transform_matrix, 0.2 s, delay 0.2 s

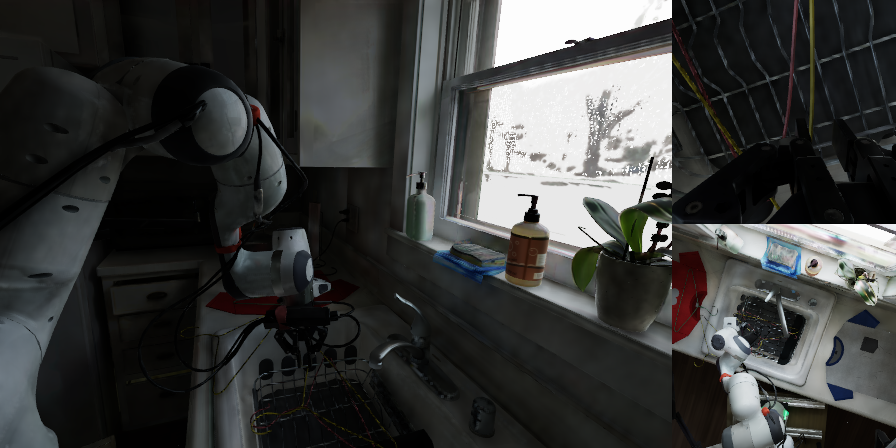R 494 208 -5, 9 -9 -99, -79 60 -13, 23. Camera 130 -426 517, 56 80 -22, 82 -57 3
matrix: -0.604 -0.792 0.089 0.494 -0.797 0.597 -0.091 0.208 0.019 -0.125 -0.992 -0.005; gripper: 0.023

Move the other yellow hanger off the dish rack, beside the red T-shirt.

matrix: -0.603 -0.793 0.087 0.497 -0.797 0.597 -0.090 0.207 0.019 -0.124 -0.992 -0.008
